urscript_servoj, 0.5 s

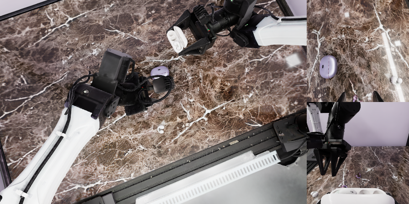R joints 27 116 63 47 -72 -5, 359 -71 189, -9 100 -3, 100 8 -3, 69. L joints -44 104 79 -39 29 49, 256 41 134, -6 -62 -78, -99 15 -4, 34. Camera 126 91 766, 17 -7 -98, -37 -93 0
servoj([0.4758, 2.0272, 1.1019, 0.8120, -1.2616, -0.0801]) # right
rq_move(71) # right
servoj([-0.7619, 1.8208, 1.3851, -0.6728, 0.5076, 0.8490]) # left
rq_move(163) # left

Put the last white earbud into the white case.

servoj([0.4693, 2.0337, 1.1099, 0.8138, -1.2750, -0.0828]) # right
rq_move(83) # right
servoj([-0.9336, 1.8120, 1.4137, -1.0056, 0.1467, 0.8534]) # left
rq_move(166) # left
